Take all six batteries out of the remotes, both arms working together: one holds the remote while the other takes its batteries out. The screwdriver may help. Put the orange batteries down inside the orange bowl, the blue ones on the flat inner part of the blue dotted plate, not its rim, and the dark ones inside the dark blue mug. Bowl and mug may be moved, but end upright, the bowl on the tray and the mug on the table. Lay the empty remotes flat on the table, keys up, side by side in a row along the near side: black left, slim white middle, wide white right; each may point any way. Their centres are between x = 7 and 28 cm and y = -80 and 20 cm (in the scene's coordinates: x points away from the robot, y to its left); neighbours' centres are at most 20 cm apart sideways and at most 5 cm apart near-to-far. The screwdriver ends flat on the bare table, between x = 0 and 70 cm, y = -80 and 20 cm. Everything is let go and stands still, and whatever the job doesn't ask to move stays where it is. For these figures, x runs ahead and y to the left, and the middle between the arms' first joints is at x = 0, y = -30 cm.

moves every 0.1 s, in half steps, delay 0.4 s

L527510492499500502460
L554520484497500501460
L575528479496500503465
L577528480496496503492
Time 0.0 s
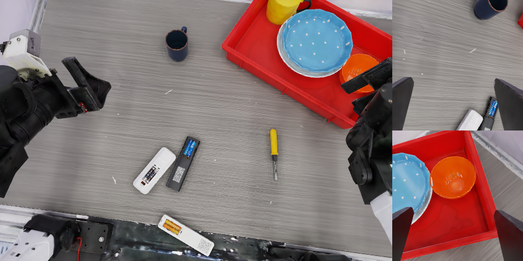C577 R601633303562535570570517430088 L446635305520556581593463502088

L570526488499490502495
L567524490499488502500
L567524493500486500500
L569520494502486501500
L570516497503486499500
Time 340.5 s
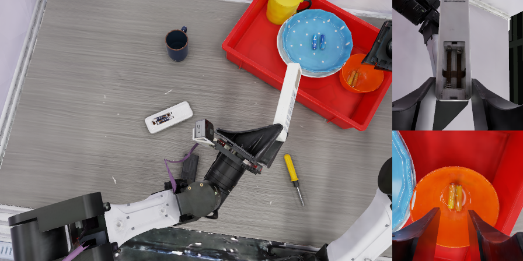C577 R619665337513588545595502469029 L542623281555480581452413511035

R431432481518502526500
R429438484519502528533
R429442480519502528533
R420434471520502534525
R434436480520500527500
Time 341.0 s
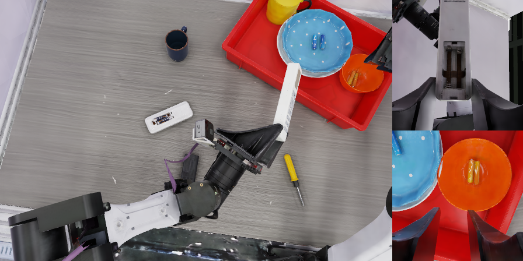C577 R611650330506585552593515465029 L542623281555480581452413511035

R431426481522500526500
R428430477523500528500
R418436462520498534500
R431446472517498527500
R433440473519496528500
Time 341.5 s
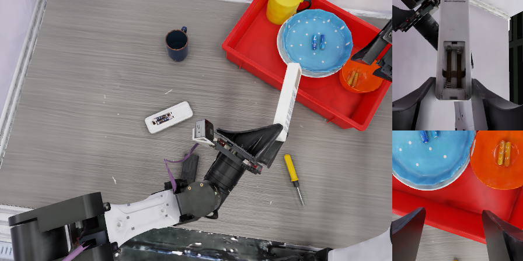C577 R602642325496581559588530464062 L542623281555480581452413511035

R430442469519496528500
R420448455518496535500
R433454464514496528500
R432448461516494529500
R431448460518492530500
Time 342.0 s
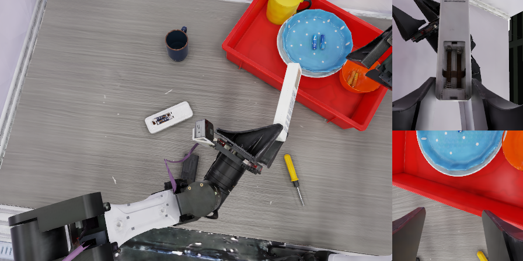C577 R592634319487574566583545467062 L542623281555480581452413511035

R422456447515492535500
R434462458512492529500
R434456458513490530500
R434462453513490530500
R425470437511488535500
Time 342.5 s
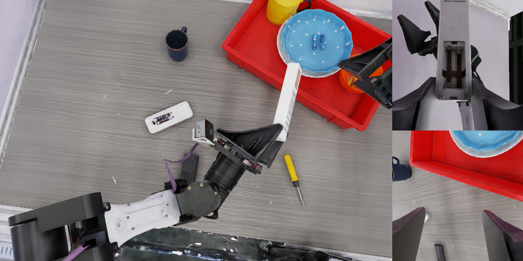C577 R582628311477566572575559470062 L542623281555480581452413511035

R436472450509490530500
R438466451512488529500
R444472456510488528500
R442484451507486529500
R446482453506486526500
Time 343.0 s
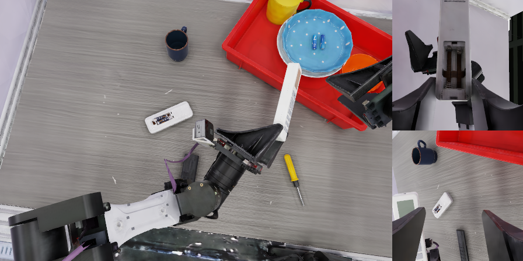C577 R572623300466557575565572475062 L542623281555480581452413511035

R452480463506488522500
R456486476506488519500
R457492488505490516500
R462498495503490515500
R465498497502492513500
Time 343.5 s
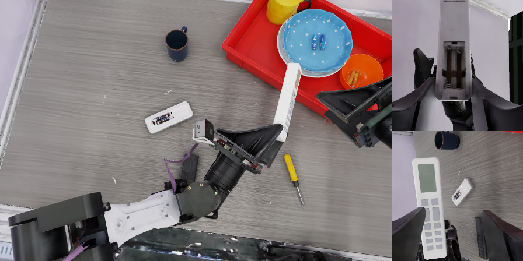C577 R565620292457548576556581481062 L542623281555480581452413511035

R469496499503492511500
R470494497503492511500
R470496497503494511500
R477496497502494508500
R481496497503494506500
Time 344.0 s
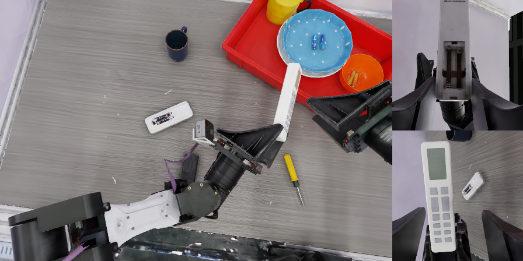C577 R559621290452544576551585483062 L542623281555480581452413511035

R489494499503496504500
R489496499503496504500
R490496497
R490498497
R490498497
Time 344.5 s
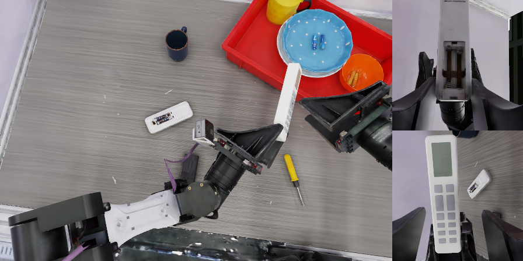C577 R556621290449541576548586485062 L542623281555480581452413511035

R492498498
R495498497
hold
hold
hold
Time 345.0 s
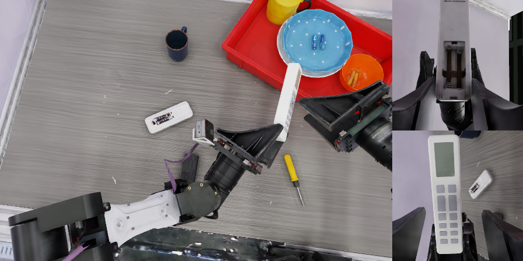C577 R556620290449540576547587486062 L542623281555480581452413511035

hold
hold
R490504510501498498500
R479506518504498497500
R473508524505498498500
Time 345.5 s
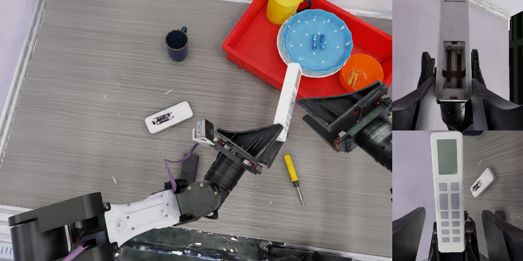C577 R555620289447540575547587487062 L542623281555480581452413511035

R482512524
R495514529501506498500
R500512530499508497500
R497512530499506497500
R500512525499506497500
R501510523499506497500
R502508526502508496500
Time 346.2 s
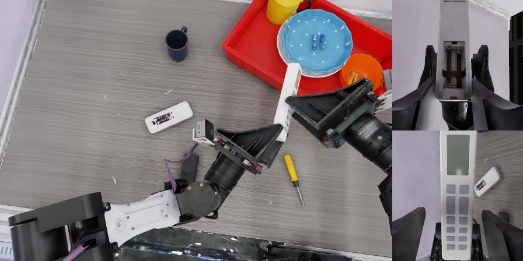C577 R550620291444537574547588491062 L542623281555480581452413511035

R499510527500506496500
R500512525499506497500
R505510521499506497500
R508506515499508497500
R507504513499506497500
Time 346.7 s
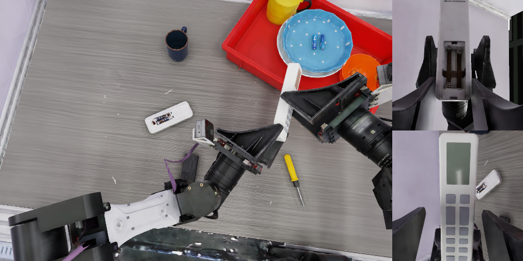C577 R548621294444537574547588492062 L542623281555480581452413511035

R507506513499506497500
R507504513499506497460
R506504510499506497460
R504502509499504497470
R502498505501502498487
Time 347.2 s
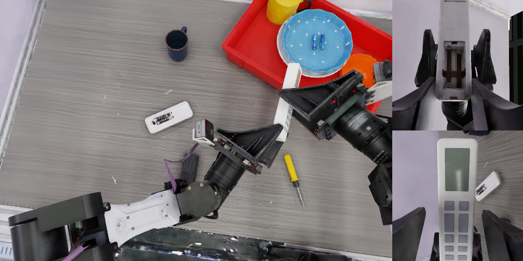C577 R548622295444538574547588491062 L542623281555480581452413511035

R502498505501502498487
R502498505501502498487
R503496504
R503496504
R503496504
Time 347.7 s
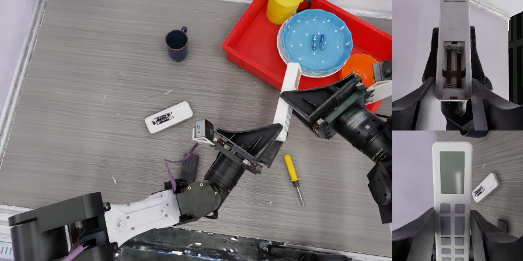C577 R548623296445539574548587490035 L542623281555480581452413511035

R503496504
R504496502
R504496502
R504496502
R504496502
R504496502
R504496502
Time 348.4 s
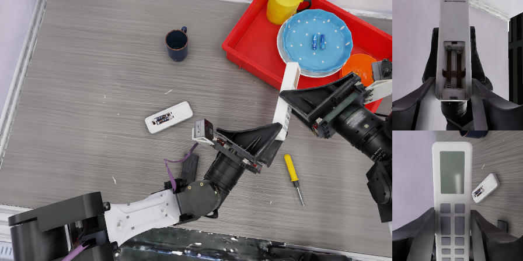C577 R548623296446539574548587490035 L542623282554480582451413511035

R504496502
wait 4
L501502498500500500525
L501502498500500500525
L500500500500500500521
R494500494 L496502503
R493500492500494504490 L495502504
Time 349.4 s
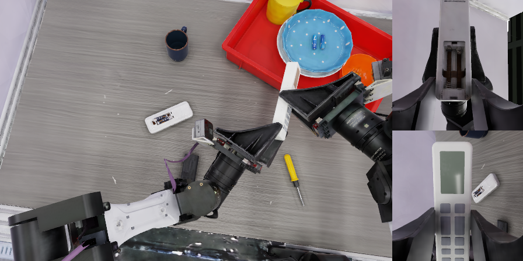C577 R548623296446539574548587490035 L542623282554480582451413511036

R493500492500494504490 L495502504
R493500492500494504490 L495502504
R492500493 L480508482
R494502494 L466514459
R497502496 L452520438
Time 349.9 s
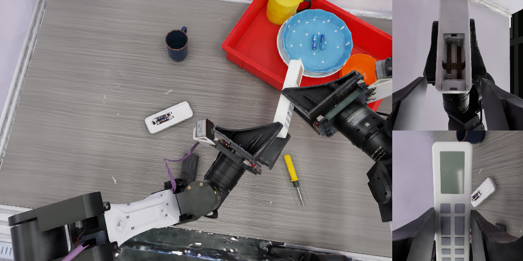C577 R549623297448540576549586489035 L543623281556480580452413511058

R499504497 L446508432
R499506497 L444496465511500506500
R501506498 L442492498522504519500
R501506498 L442492523530508528500
R501508498 L446494532537512533500
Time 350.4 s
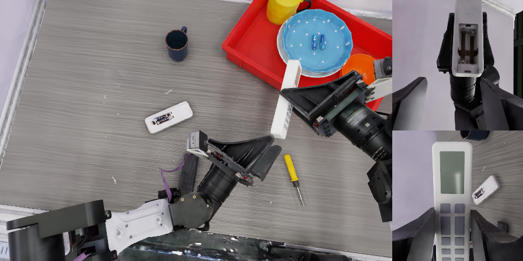C577 R548622296446538575548587491035 L539628274557482580454412513058

R489530483496500486490 L457500525537516536500
R477554467494498474490 L468508512535520537500
R476558464494498469490 L479508505530520532500
R471566457491498461490 L481512506528520533500
R480576457490502456490 L480520507527518538500
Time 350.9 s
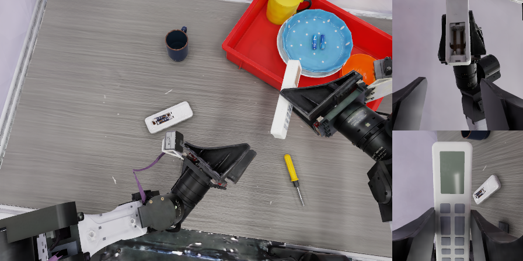C577 R548623296446538575548587490035 L527629273561481577466406504058

R485574460491502459490 L480524507524516536500
R485582456488502455490 L476528510526516537500
R489584458489504453490 L475534509525518538500
R490574460490504456490 L476536510522516535500
R491578459491504454490 L472536510523516537500
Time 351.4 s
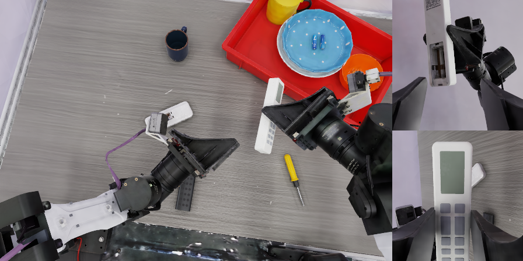C577 R541631290449548571561579490035 L521629276571480568482402489058

R495578459493504451490 L474534506526518537500
R498572462493504453490 L474534506522516535500
R497578460492504452490 L472536510524516536500
R500582462491506450490 L470540509523516537500
R501580464490506451490 L471540507522514535500
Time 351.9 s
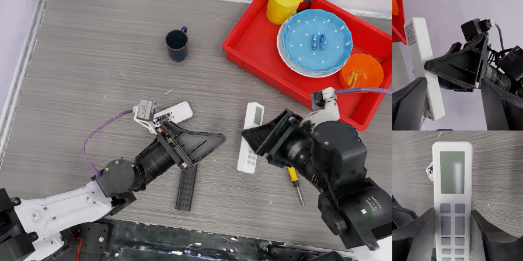C577 R534643281458562566576564489035 L516632279578484560499403476058

R501584460488506450490 L468540508521514536500
R503582461491508450490 L468542508523516537500
R506574464492508452490 L470540509520514534500
R504576459493508451490 L467538514522514535500
R506576460494510449490 L467538511524516536500
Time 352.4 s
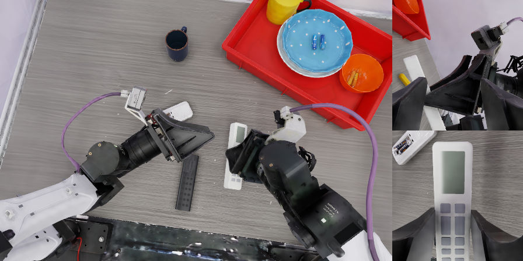C577 R527654273469572562589545492035 L510636282585490552513409461058

R506564464496508452490 L470530513523516533500
R505564469498508453490 L465526518525516534500
R503556477501508455490 L466524520528518536500
R502534488506508464490 L472516519525514529500
R506532497507506474490 L467520519526516532500
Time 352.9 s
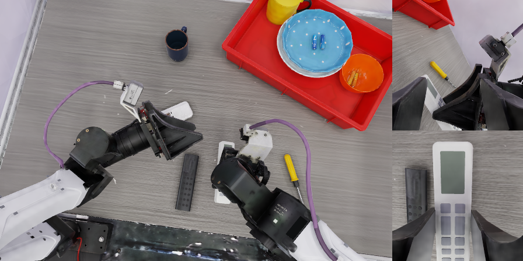C577 R522669264485582556597523492035 L503643284589501546527419449058

R517530507510508482490 L464526519528518536500
R517528514510506485490 L454530525533518540500
R519532510509504487490 L451532528535520544500
R522530505508504486490 L449540523534520546500
R522522505508504486490 L447544522534522546500
